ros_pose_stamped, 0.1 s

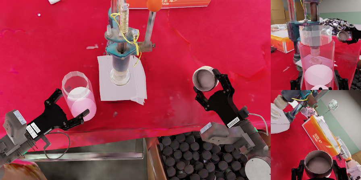R 522 -58 106, 69 71 -13, 53 -39 75, 65. L 357 247 103, 84 -54 -1, -54 -84 0, 70. Camera 134 71 943, 34 5 -94, 31 -95 6
right_pose: {position: {x: 0.5216, y: -0.0581, z: 0.1063}, orientation: {x: 0.506, y: 0.554, z: 0.661, w: 0.022}}
right_gripper: {position: 0.0648}
left_pose: {position: {x: 0.3571, y: 0.2470, z: 0.1034}, orientation: {x: 0.684, y: -0.199, z: 0.673, w: 0.199}}
left_gripper: {position: 0.0698}

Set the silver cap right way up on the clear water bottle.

right_pose: {position: {x: 0.5203, y: -0.0603, z: 0.1149}, orientation: {x: 0.467, y: 0.578, z: 0.668, w: 0.046}}
right_gripper: {position: 0.0243}
left_pose: {position: {x: 0.3505, y: 0.2379, z: 0.1083}, orientation: {x: 0.677, y: -0.206, z: 0.675, w: 0.207}}
left_gripper: {position: 0.0285}
